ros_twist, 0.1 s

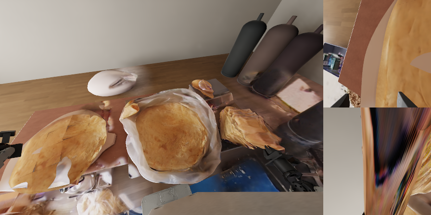R 219 -584 189, 94 -24 -25, -19 25 -95, 7. L 546 790 208, 39 64 -66, 22 -77 -60, 44. Base. Head -15 50. Camera 172 42 782, 62 -17 -77, -26 -97 0

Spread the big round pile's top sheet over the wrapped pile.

right_twist: {linear: {x: 0.000, y: 0.000, z: 0.000}, angular: {x: 0.00, y: 0.00, z: 0.00}}
right_gripper: {position: 0.000}
left_twist: {linear: {x: -0.018, y: -0.036, z: 0.017}, angular: {x: 0.00, y: 0.00, z: 0.00}}
left_gripper: {position: 0.045}
cmd_vel: {linear: {x: 0.000, y: 0.000}, angular: {z: 0.00}}
head: {pan: 0.00, tilt: 0.00}
